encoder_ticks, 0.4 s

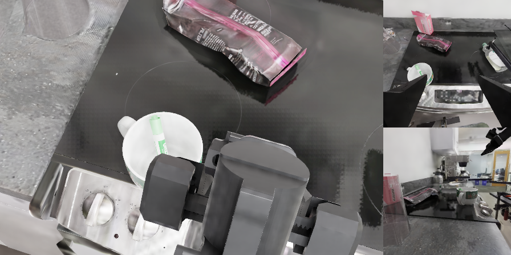R joints 0 71 74 -43 0 0, 358 0 306, 76 0 -65, 0 -100 0, 83. Camera 153 6 790, 45 14 -88, 30 -95 1
2048,2855,2886,1557,2049,2051,83

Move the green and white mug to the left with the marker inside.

2121,2952,2848,1621,2093,2182,56
